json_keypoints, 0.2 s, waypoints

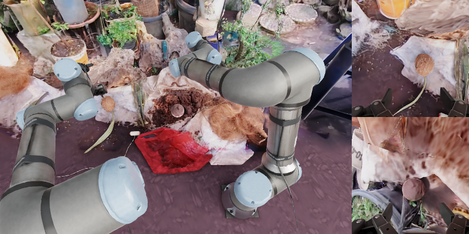R 644 -274 123, 12 -47 -87, 12 88 -46, 87. L 429 341 223, 37 13 -92, 34 -94 0, 87. Camera -176 -25 942, 56 -2 -83, -4 -100 -1
{"right": {"points": [629.5, -217.6, 228.4, 637.4, -321.4, 148.0, 650.8, -226.7, 98.9]}, "left": {"points": [384.4, 325.7, 333.1, 447.1, 290.7, 223.0, 410.7, 391.8, 222.6]}}

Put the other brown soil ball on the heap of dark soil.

{"right": {"points": [634.9, -237.3, 193.0, 642.8, -341.1, 112.7, 656.0, -246.3, 63.5]}, "left": {"points": [384.6, 325.8, 333.3, 447.2, 290.8, 223.1, 410.8, 391.9, 222.7]}}
